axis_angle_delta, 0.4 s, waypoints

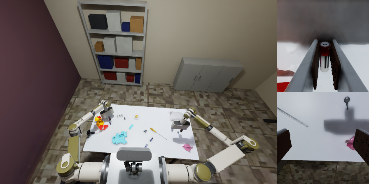R 382 -412 190, -3 1 -100, -2 -100 -1, 84. L 578 326 16, -16 -8 -98, 61 -79 -3, 13. Camera -73 -5 1317, 65 -1 -76, 1 -100 2

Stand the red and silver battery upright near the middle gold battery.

right rotation: 0.63 0.57 -0.53 0.1
left position: 0.8 0.3 4.7; rotation: -0.37 0.05 -0.93 0.1; gripper: 0.8
